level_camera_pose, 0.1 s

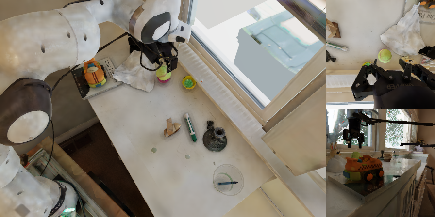R 7 706 565, -1 100 1, -56 -2 83, 82. Camera 811, 1 89 46, 100 -1 0
R502676391499600501444498583082

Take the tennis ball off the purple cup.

R503676391500600500444500583082
